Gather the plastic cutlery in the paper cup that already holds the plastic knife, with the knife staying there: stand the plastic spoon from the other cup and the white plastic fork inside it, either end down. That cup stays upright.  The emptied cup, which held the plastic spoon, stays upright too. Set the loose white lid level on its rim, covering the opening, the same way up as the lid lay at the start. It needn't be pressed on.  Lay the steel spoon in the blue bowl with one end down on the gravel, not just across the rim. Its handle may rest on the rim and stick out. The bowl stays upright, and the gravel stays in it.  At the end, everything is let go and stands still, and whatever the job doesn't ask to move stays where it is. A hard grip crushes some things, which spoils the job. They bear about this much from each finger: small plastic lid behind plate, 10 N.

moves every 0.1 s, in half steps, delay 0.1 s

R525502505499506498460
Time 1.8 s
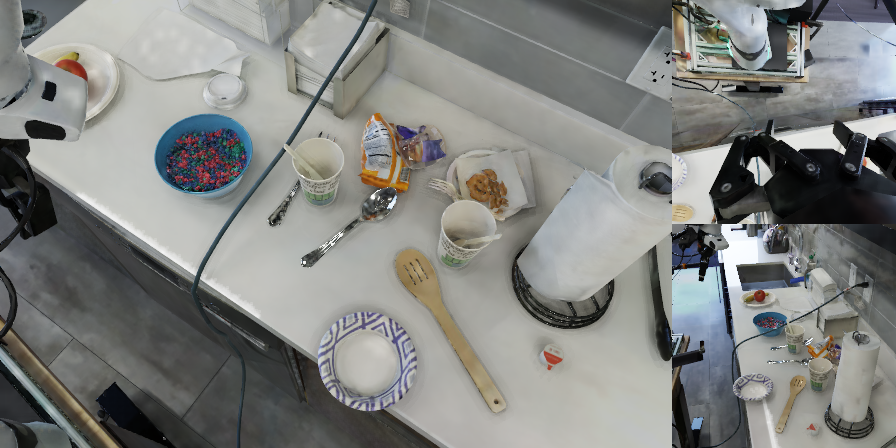C563 R401641321465593490427480565088e358576230

R550504509499514496460
R596506516497524492460
R633506520495534489460
R658506525493540486462
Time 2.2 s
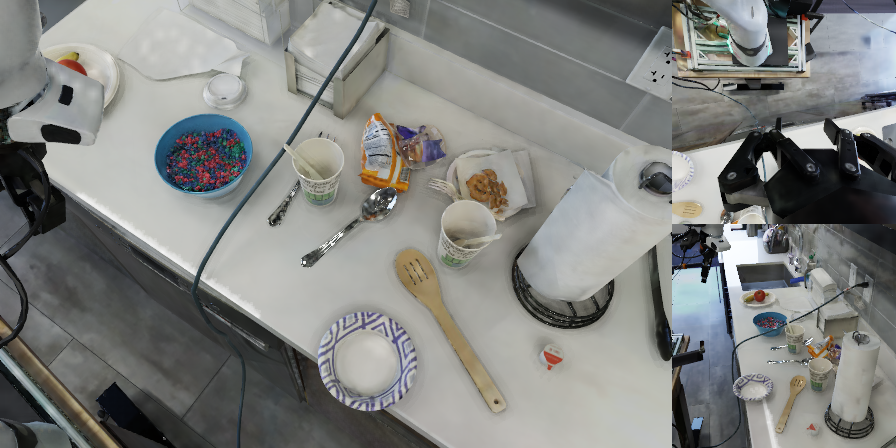C563 R408642322467594492431481569062e359574232

R667504528493542486472
R669506530491542487481
R670506531491544487491
R671508530490544485500
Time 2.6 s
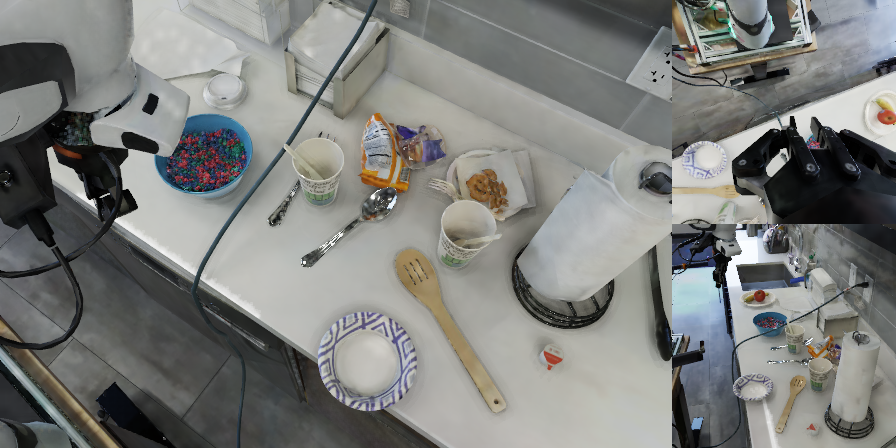C563 R430644325472596497445486583028e365570242

R673508529490544485500
R672510528490544485500
R672510528490544485500
R672512525490544485500
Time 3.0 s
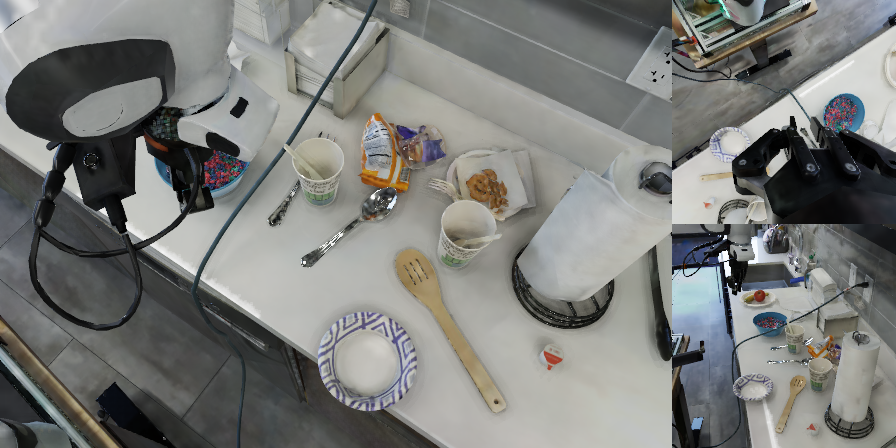C563 R454647329479598500464492593028e375568253

R672514525491546487500
R674518524491546487500
R674522521491546484500
R674528521491546484500
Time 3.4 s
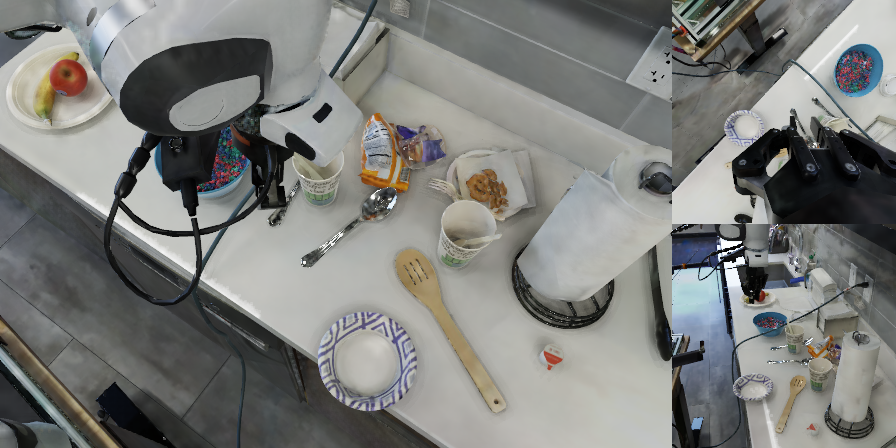C563 R477650332486599501486497599028e387568264

R672532518491548484500
R671536516490548485500
R673538515489548484500
R674540514490548482500
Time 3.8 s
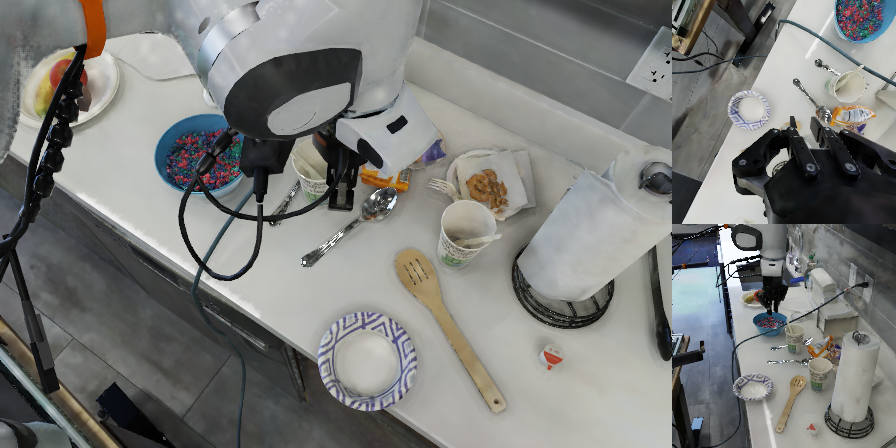C563 R500656334494600500509500600028e401572273

R673544512490550482500
R672546510490550482500
R674548509490550482500
R674548509490550482500
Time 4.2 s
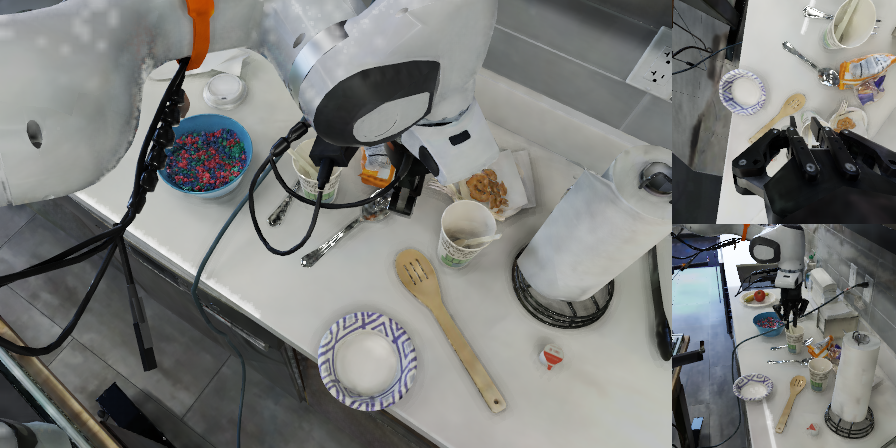C563 R522663335501600497534502594028e414580282

R675550511492550481500
R672552510492548481500
R669552510492548481500
R629558508493536486500
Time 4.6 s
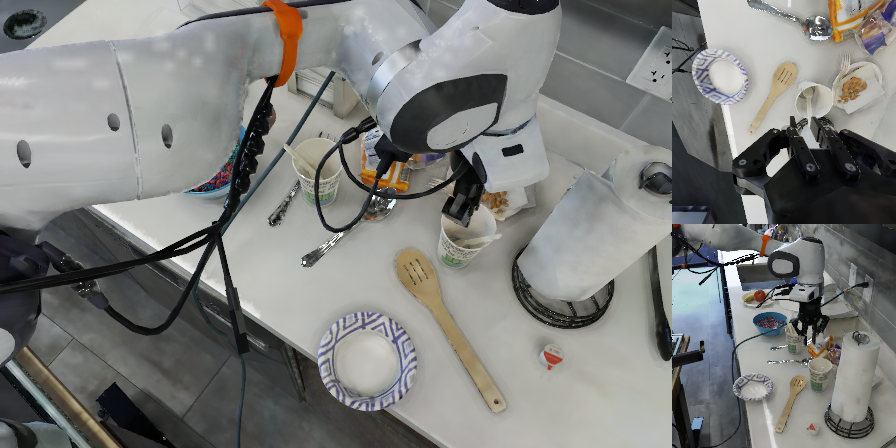C563 R544671336509599493556501583028e428593290

R588562508494524492500
R546542507496512498500
R525516505497506499500
R517494503
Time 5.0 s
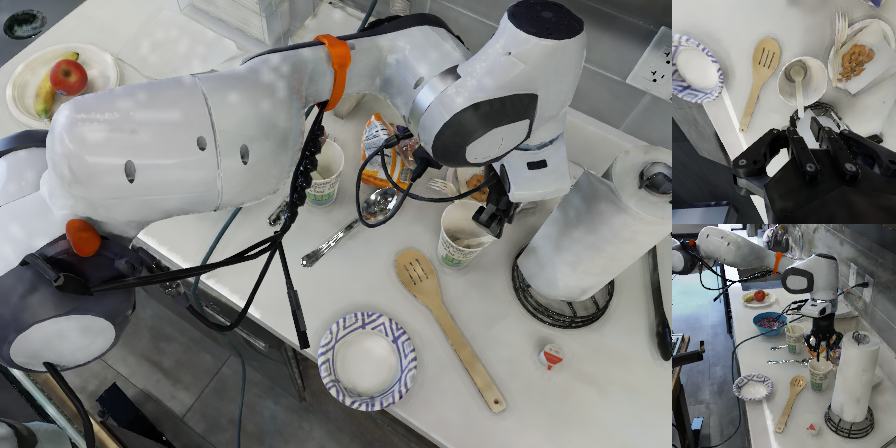C563 R556681337512599489565500576028e438606295

R510484500
R507484495
R504490495
R504496495
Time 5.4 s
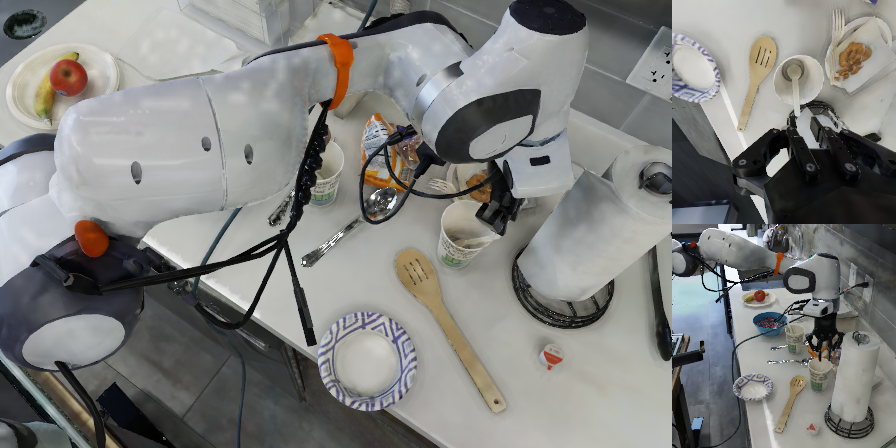C563 R558680337513599489565500576028e439608296

R503500498
hold
hold
hold
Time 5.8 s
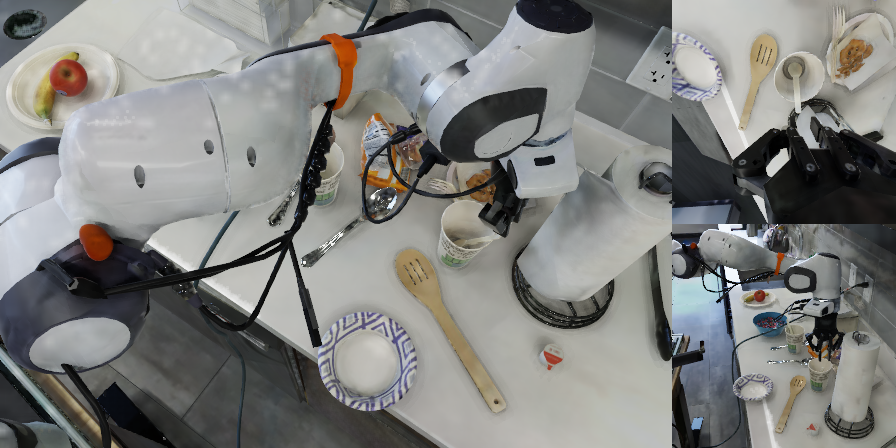C563 R558680337512599488566501575028e439609295

hold
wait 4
R498520497500502500500
R497542495500504500500
R495562493
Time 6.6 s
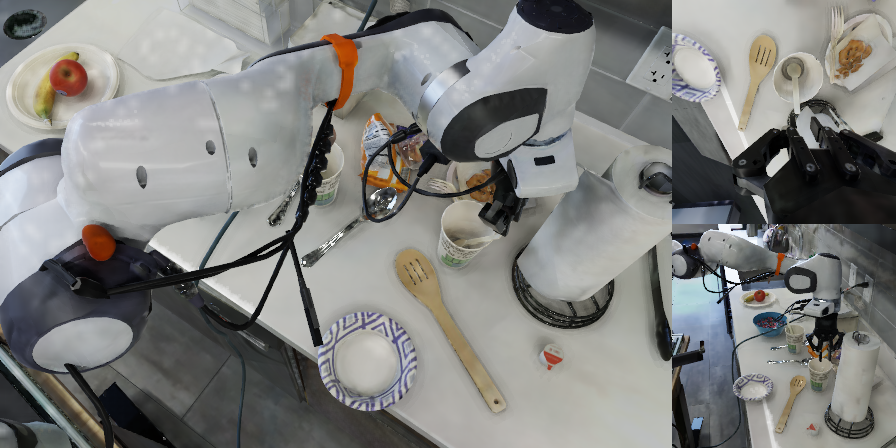C563 R558681337512599488567501575028e440610296

R498574497
R502568499
R501556502
R501534504
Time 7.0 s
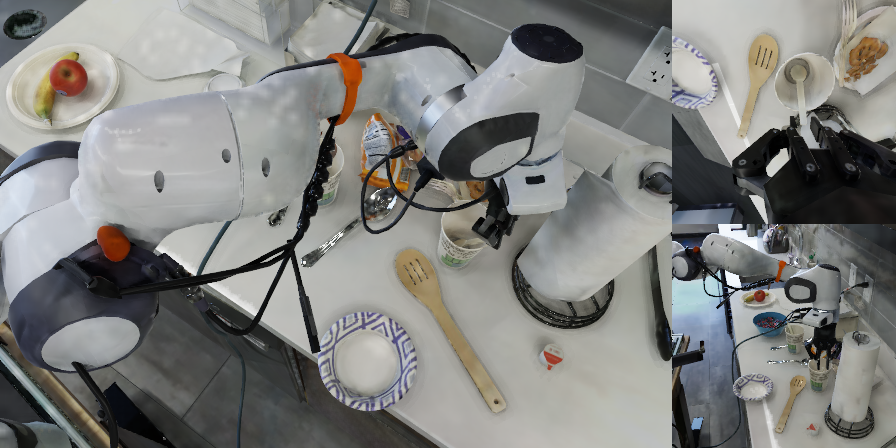C563 R558690336510599487568502574028e440611296

R499516506
R499506506
R499504506
R499500506502500496472
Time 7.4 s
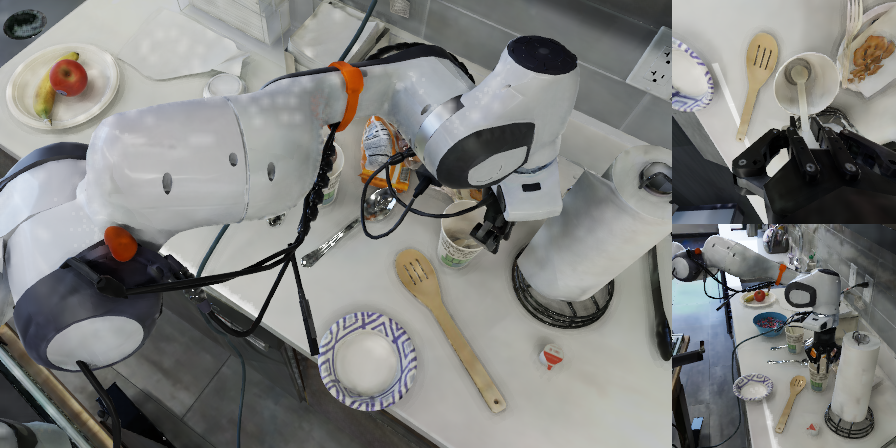C563 R558693336510599487568502574028e441612296

R499496506502500496472
R497496502502500496475
R497496502501500497484
R496496501501500497491
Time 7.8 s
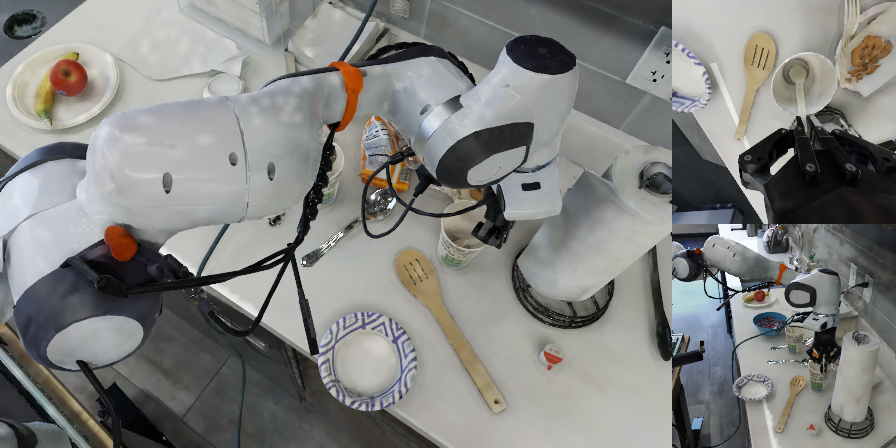C563 R558693336511599488568501573010e441612296

R494498499501500497491
R494498499501500497491
R494498499
R493496497
R493498497
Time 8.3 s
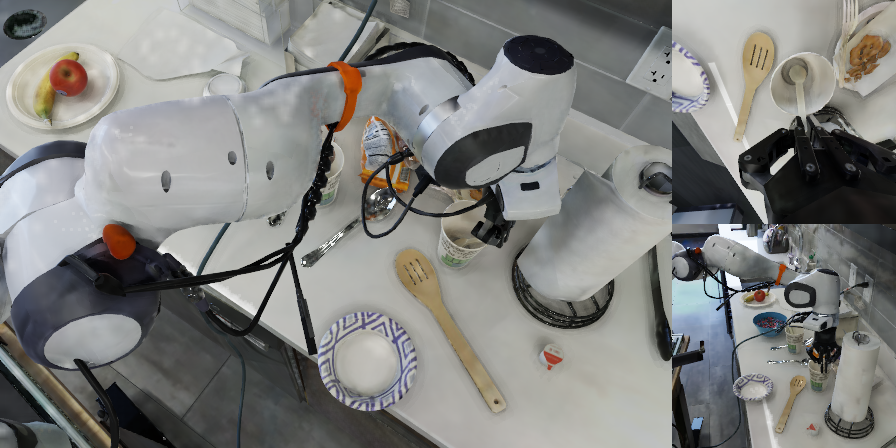C563 R558693337512599488568500573010e440611296

R494498499
R496498498
hold
hold
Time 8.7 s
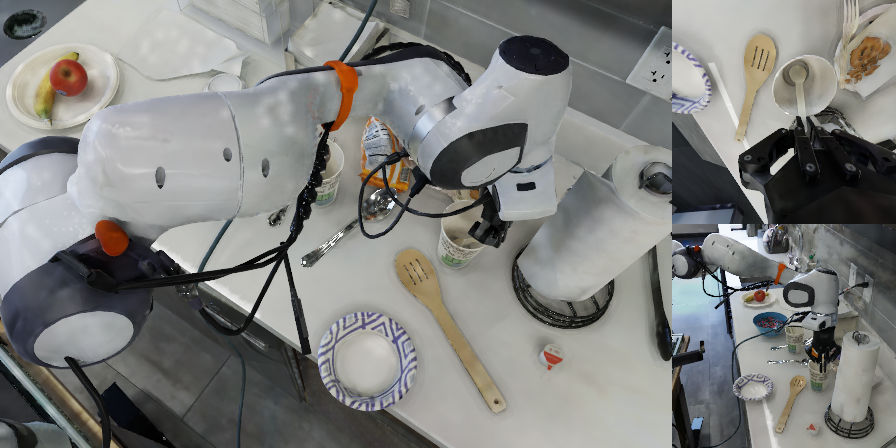C563 R557692336512599488568500573010e439610296

hold
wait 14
R501472502
R501444502
R495400493508500494491
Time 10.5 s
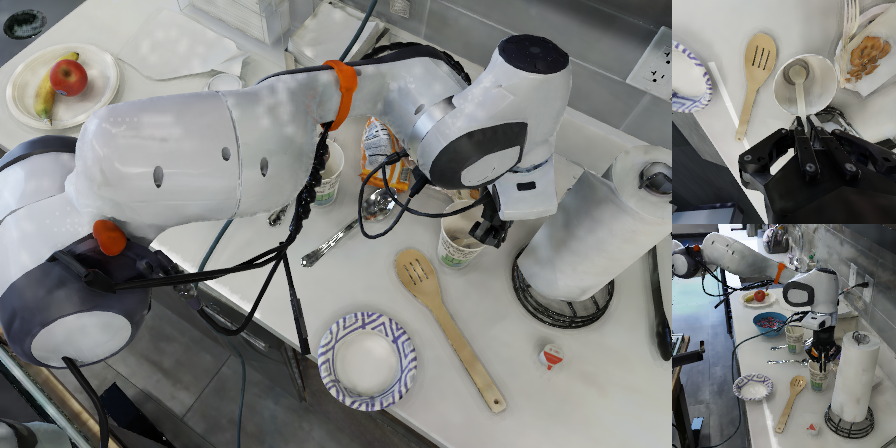C563 R558691336513598488568500574010e439609296

R483364482513500491491
R467342474523498487491
R454338468528494484491
R432378493525466490491
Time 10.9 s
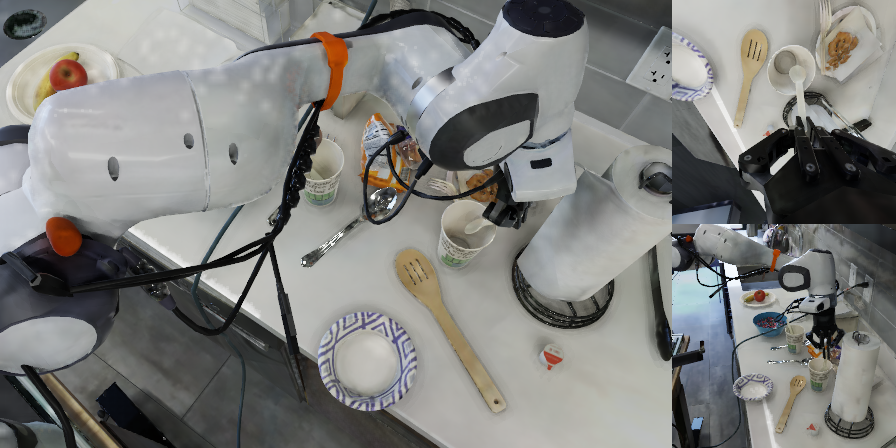C563 R560672336522597494568489573010e435601293

R414422520519442496491
R405458548513424498491
R406478565509416499491
R408484568508412497491
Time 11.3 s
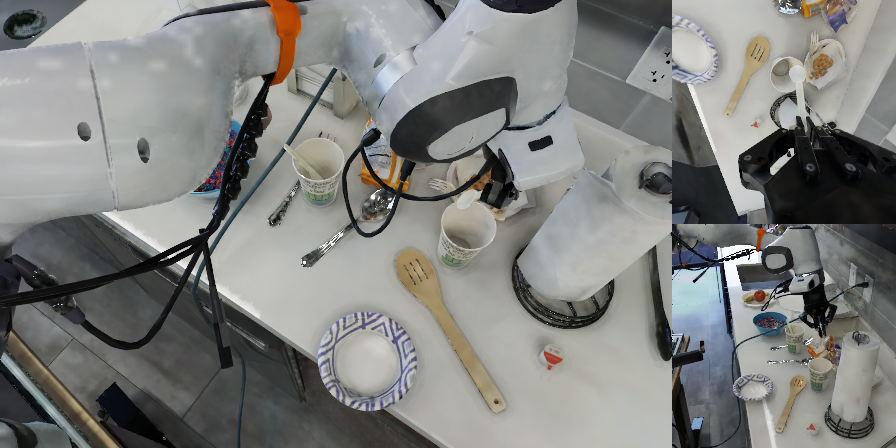C563 R553657339526596508546481587010e425588286

R413480564508412497491
R414476562508412494491
R413474560509412492491
R408476563508412487491
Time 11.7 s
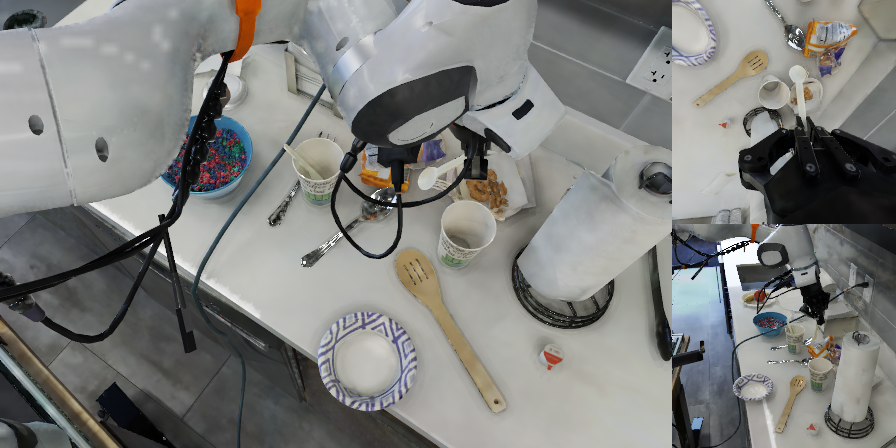C563 R542654351522595520503478598010e419583284

R403480564507412485491
R396488567508412483491
R391494568508414480491
R387500565509414477491
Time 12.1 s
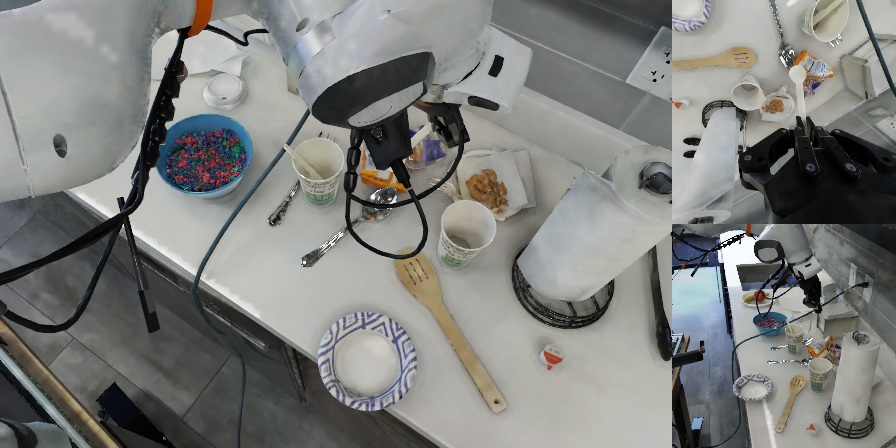C563 R529651363518593531459478589010e414579282

R384506565509416474491
R381508563508416473491
R378512562508418470491
R376512563508418470491
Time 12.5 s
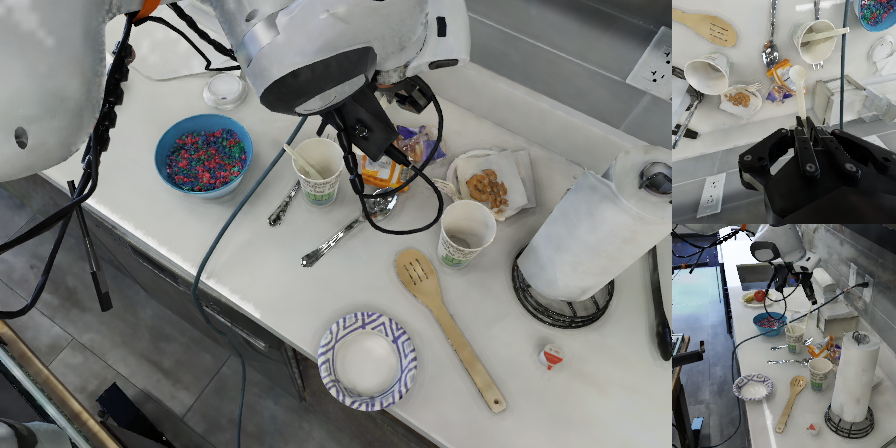C563 R513652376513590541423483562010e408576280

R376514563508420470491
R399520547506436474491
R425528532507452478491
R456520511505472487491
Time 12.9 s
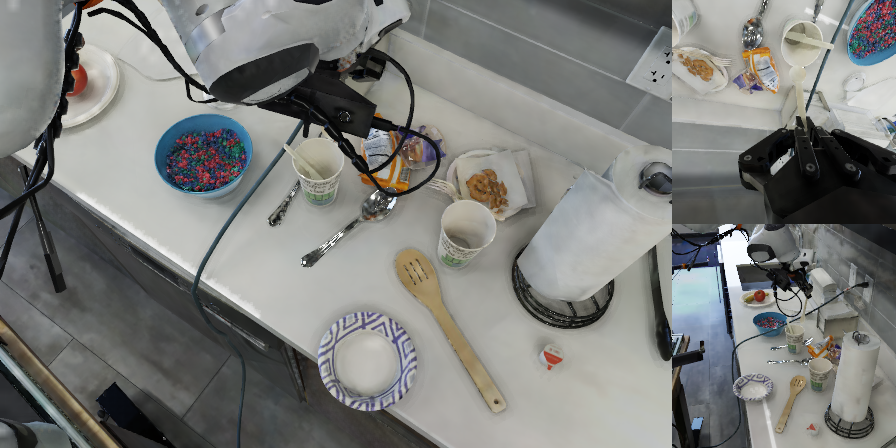C563 R497655387508588548404493528010e403574280

R478512496504486492491
R490500490504494495491
R493494490503496498491
R493492493
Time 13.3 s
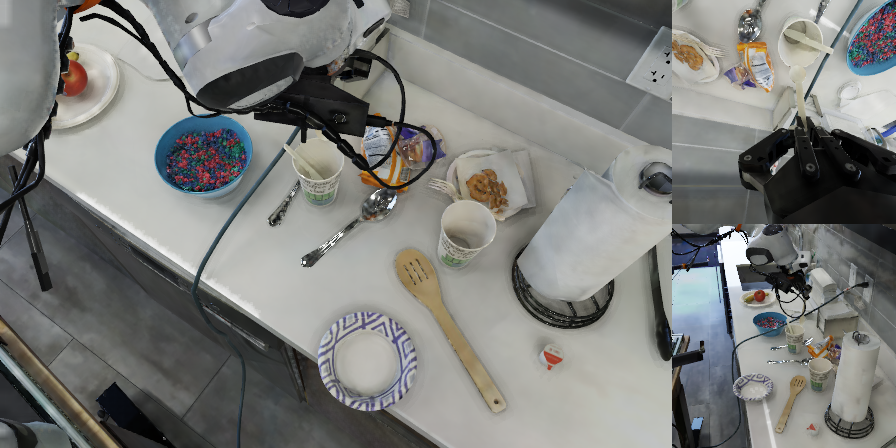C563 R494658388507587549402497520010e402574280

R493492493
R494494492
R497496492
R498500494
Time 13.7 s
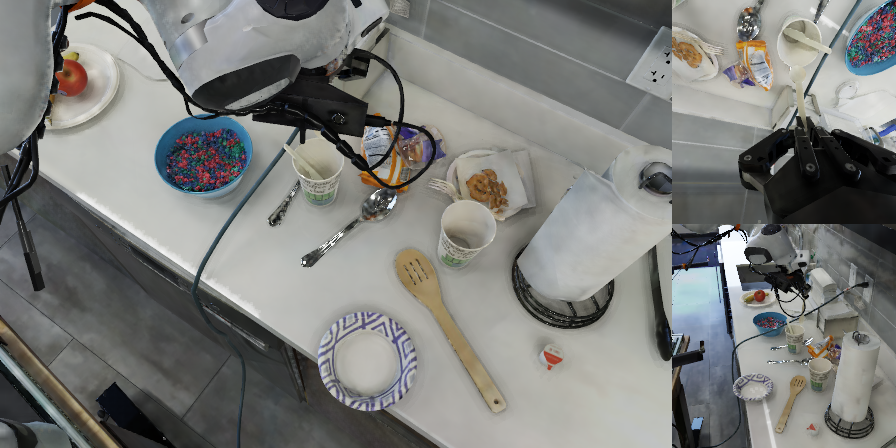C563 R493657388507586550402497519010e402574279

hold
hold
hold
hold
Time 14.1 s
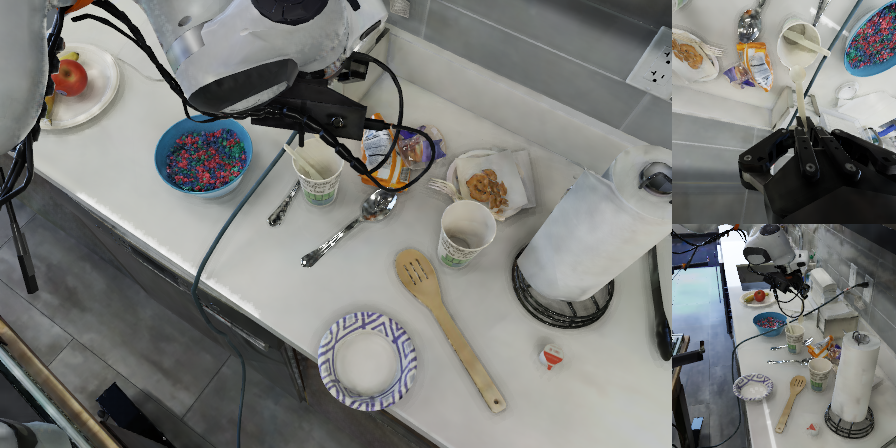C563 R492657387507586550402497519010e401573279

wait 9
R502522499
R501544497
R501572494
R500590493
R499598491
R499598491
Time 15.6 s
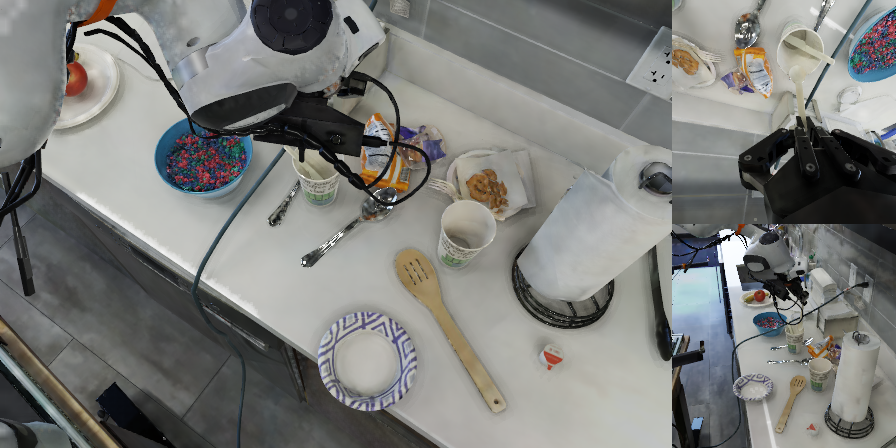C563 R492666386507586550402497519010e403574280

R497586492
R498572494
R498556494
R499546496
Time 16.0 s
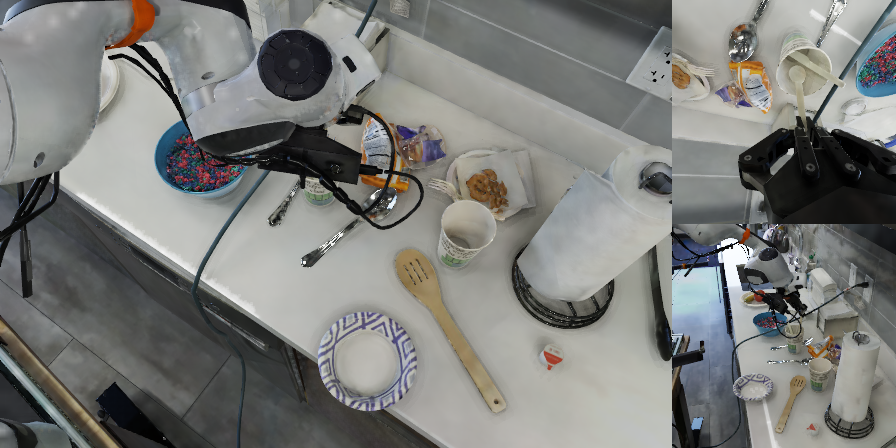C563 R492679385507586550402497519010e406576283

R499542496
R498540497
R499530498
R499518498
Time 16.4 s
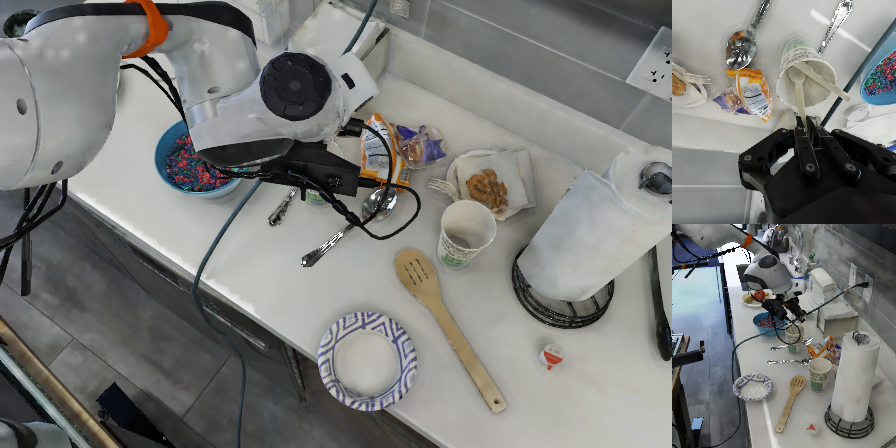C563 R492685384507586550402497519010e408577284

R500508500502498499515
R500504500502498499515
R500502500502500499515
R500504500499500498506
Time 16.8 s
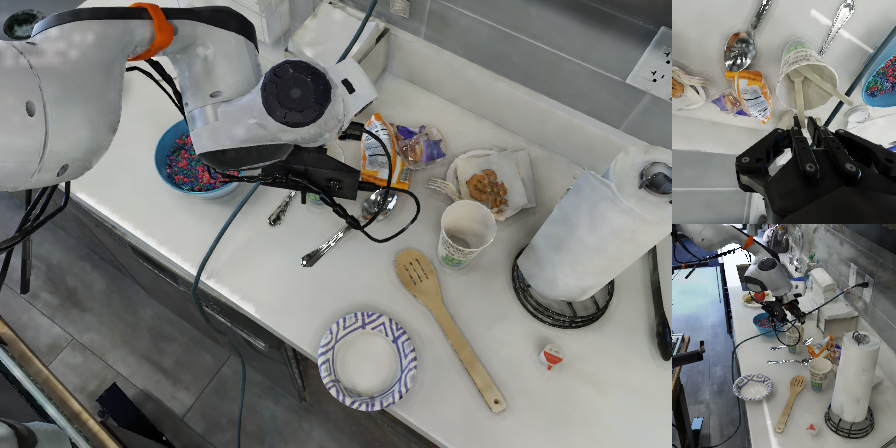C563 R492687384507586551402497519021e409578284

R498504501
R498504501
hold
hold
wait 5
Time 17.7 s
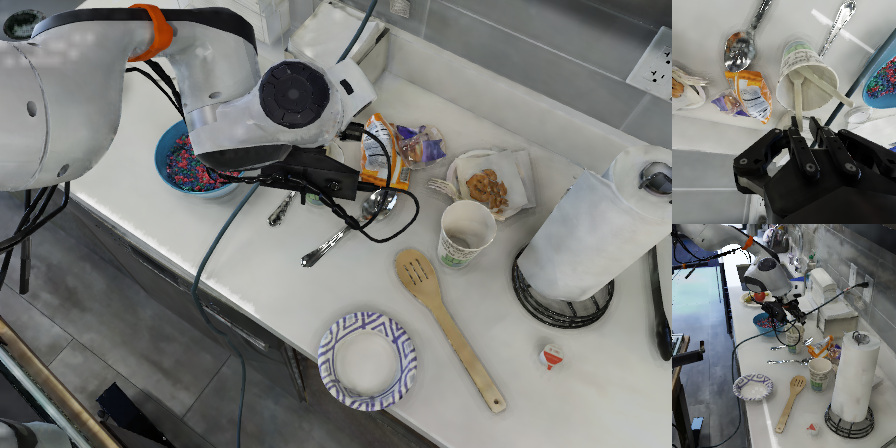C563 R492687384508586550402497519024e409578285

hold
hold
hold
R501472494
R500446493
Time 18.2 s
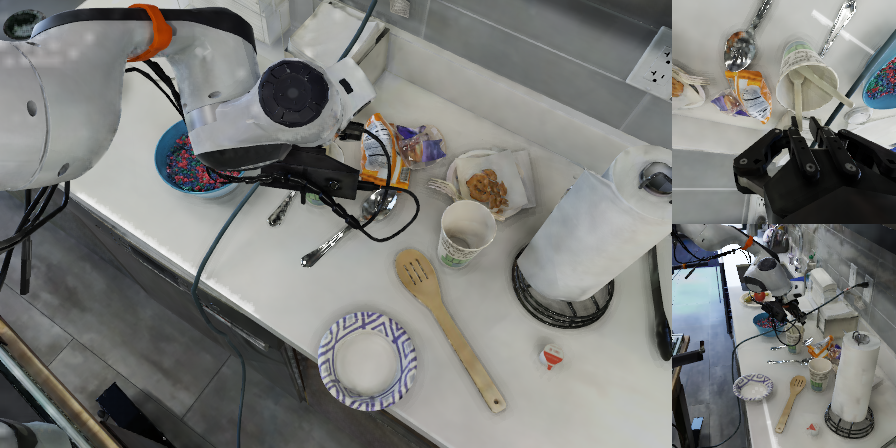C563 R492687384508586550402498519024e409578284

R524426481495490493519
R542414469490478485519
R573446457480462475517
R597484450473452468507
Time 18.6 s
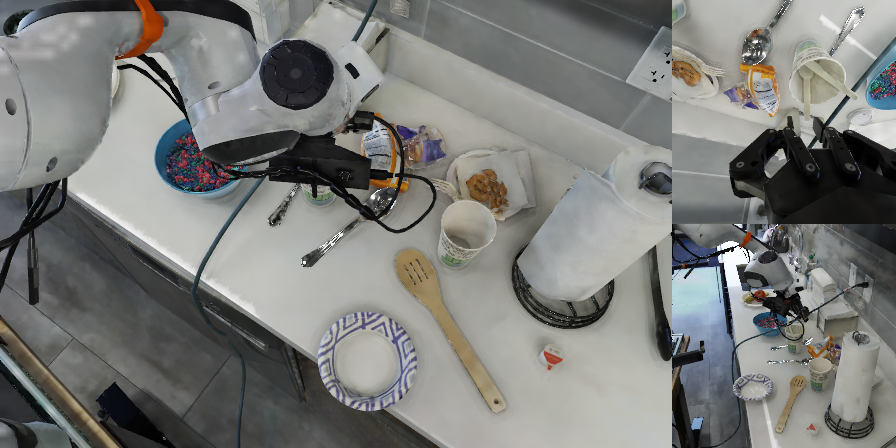C563 R497680382512587547401506513040e408577283

R610520451468442464500
R619542457464438462500
R617554468462436463500
R613554478461436464500
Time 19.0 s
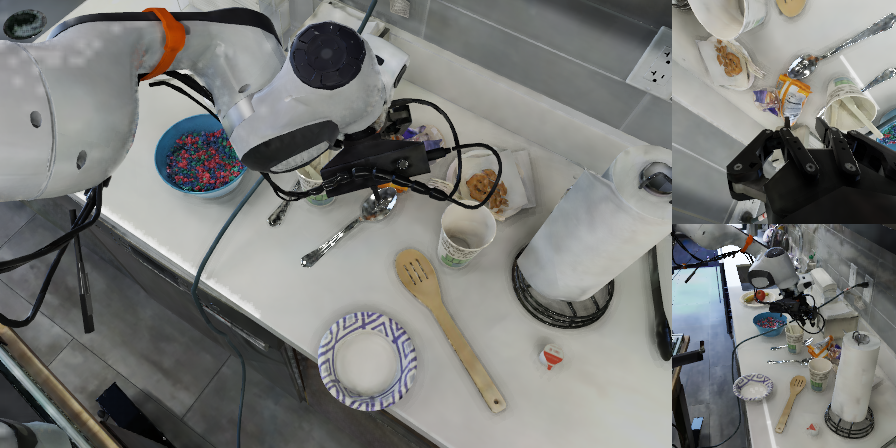C563 R512681373520591536405527484043e412579284

R604552492459436465500
R599548500459436465500
R591544508456436465500
R585544514456438465500
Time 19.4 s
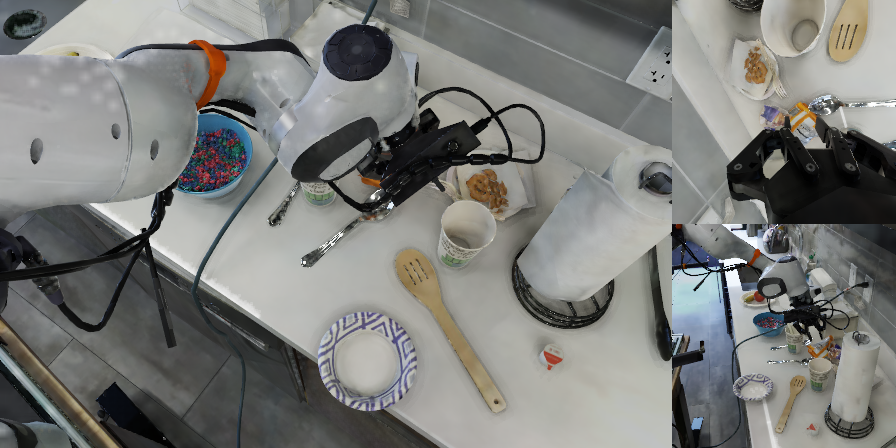C563 R526689369528593523422536449043e420586289

R582558521462446470500
R582574524469454475500
R574580522479468483500
R566578518488482489500
